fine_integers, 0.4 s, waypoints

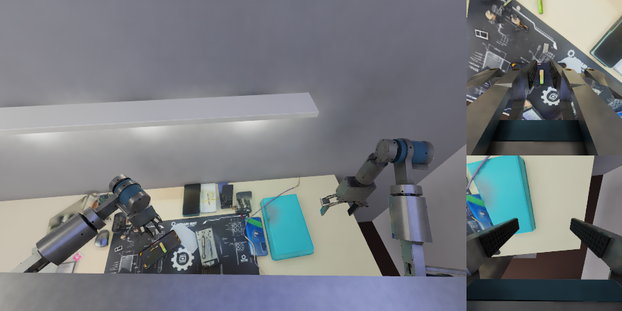R 414 -388 192, -1 -1 -100, 1 -100 1, 92. L 382 301 73, 0 -1 -100, 62 -78 1, 24. Base. Camera 55 0 958, 64 -1 -77, 1 -100 2
41366,-38759,19152,31289,123,-105,9221,38190,30051,7297,29582,10366,40,2414,0,0,0

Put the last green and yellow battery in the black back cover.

41360,-38764,19150,31281,128,-131,9221,46051,37427,3732,29198,11787,-35,2642,-12,0,3
